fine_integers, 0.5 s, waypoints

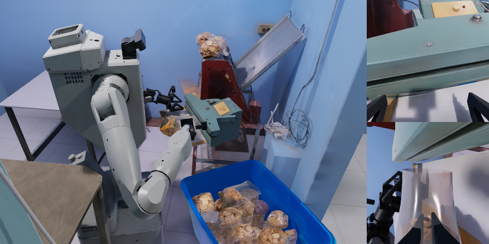R 371 11 79, 16 91 -37, 9 -39 -92, 9. L 364 246 71, 92 -2 -38, -3 -100 -2, 89. Camera 163 -1223 952, 12 82 -56, 99 -15 0
37067,1112,7930,-19565,173,-2185,904,36423,24578,7066,-26117,540,-17446,8939

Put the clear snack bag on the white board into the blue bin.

36472,-4043,13506,-18010,-606,-3132,569,36423,24578,7066,-26117,540,-17446,8938
